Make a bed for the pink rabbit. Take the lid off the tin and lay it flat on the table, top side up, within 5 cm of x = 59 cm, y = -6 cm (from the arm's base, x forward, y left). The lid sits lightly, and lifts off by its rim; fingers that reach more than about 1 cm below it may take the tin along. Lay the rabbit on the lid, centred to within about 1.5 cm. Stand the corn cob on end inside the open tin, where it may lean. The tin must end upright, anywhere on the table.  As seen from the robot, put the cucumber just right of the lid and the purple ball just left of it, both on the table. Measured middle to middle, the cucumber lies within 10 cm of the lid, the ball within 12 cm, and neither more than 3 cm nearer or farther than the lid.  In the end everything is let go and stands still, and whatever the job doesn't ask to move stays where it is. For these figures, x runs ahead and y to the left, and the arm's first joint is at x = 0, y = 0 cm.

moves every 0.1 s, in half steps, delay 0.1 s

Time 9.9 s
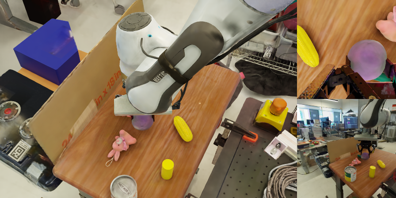C552 R498689385504600500400504499054e570543340

R494516491499508506490
R497518495500506508490
R499522496500504508490
R499524494499504506490
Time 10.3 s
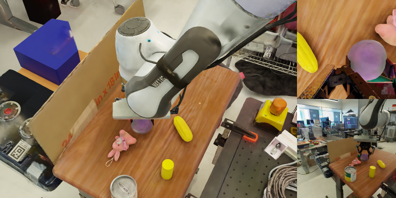C552 R498691384504600500400504501054e568544340

R501518494499504506490
R499512494499504506490
R497508495500504508490
R495504495500504508490
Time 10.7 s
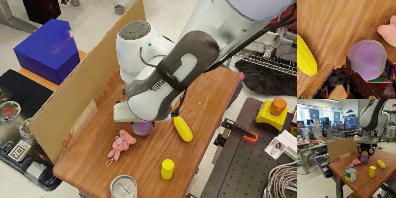C552 R498693384504600500400504501054e568545340

R497504495499504506490
R499504494499504506490
R501504494499502506534
R501504496501500504534
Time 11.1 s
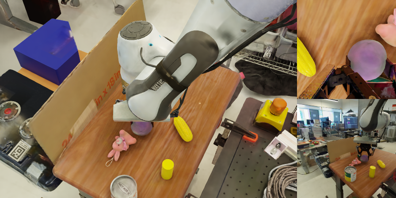C552 R498693384502600500400502502054e567545340

R501502496500498502534
R501500496500498500525
R500498498498498500516
R500496500498498500507
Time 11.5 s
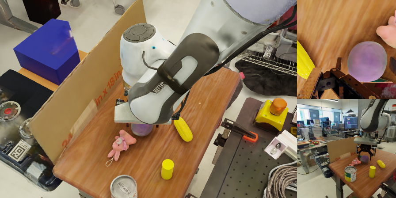C552 R498694383501600500400501503085e567545340

hold
hold
hold
hold
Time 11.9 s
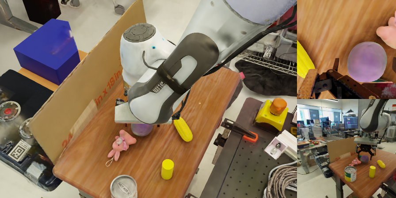C552 R498694383501600500400501502088e567545340

hold
hold
hold
hold
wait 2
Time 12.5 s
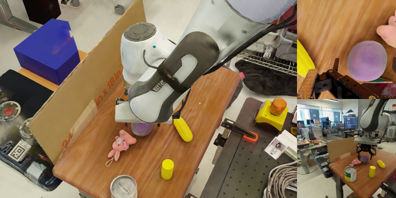C552 R498693383501600500400501502088e568545340

hold
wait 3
R500466492
R499430486
R493414459
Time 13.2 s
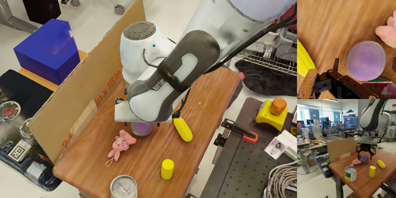C552 R498692383501600499400501502088e569544339

R490410433
R490438408
R492466395
R500490412505504497500
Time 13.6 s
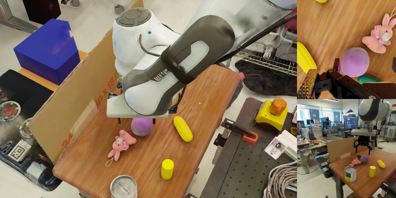C552 R493679372499600498400500501088e573538334

R499504418505504497500
R498508423505504497500
R494506436506502499500
R491504430506502501500
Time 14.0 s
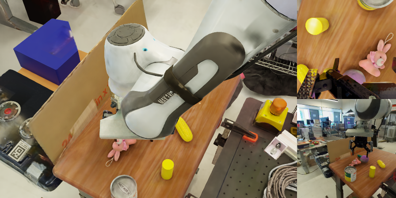C552 R493680361501600497400501501088e574536329

R488504425506502501500
R488502433507504503500
R485504430507504503500
R486506434507504503500
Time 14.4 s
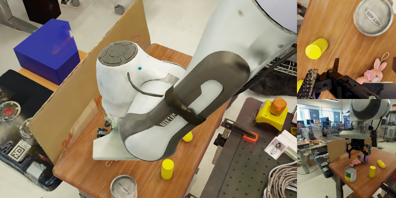C552 R491680349502600497400502501088e573536326

R487506439507502505500
R489506457507502505500
R491512467507502505500
R493516475507504505500
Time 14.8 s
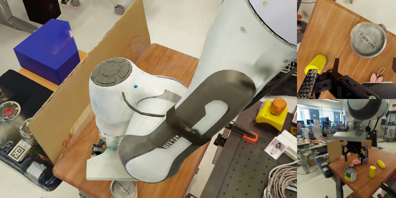C552 R489681339503600497400503501088e572536323

R491518477507504505500
R490520480507502505500
R490522482507502503500
R488524484507502503500
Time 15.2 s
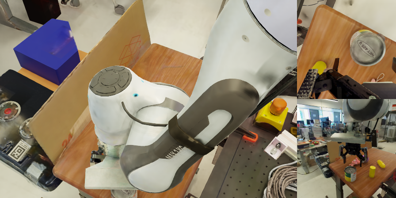C552 R489681335502600497400502501088e572536321

R487526486507502503500
R487526486507502505500
R485526489507502505500
R486522493507502505500
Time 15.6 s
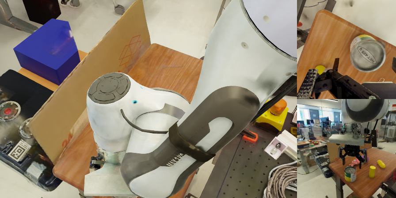C552 R489682333503600497400503501088e572536320

R487520497507504505500
R488518501507504505500
R488516503507502505500
R489516504507502503500
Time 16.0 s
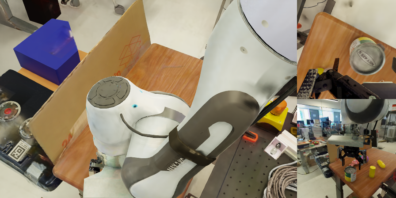C552 R488683332503600497400503501088e571537320

R489518504507502503500
R490516502
R493512504
R495506505
